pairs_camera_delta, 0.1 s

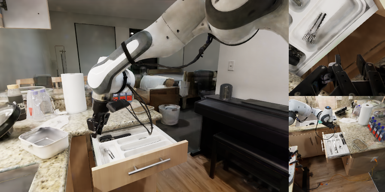R -217 173 640, -20 96 19, -32 12 -94, 31. Camera 344, -2 -97 -22

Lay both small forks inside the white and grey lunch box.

position x=+26 y=+31 z=+18 rotation rx=-0.5 ry=+20.5 rz=-3.9 grip=-1
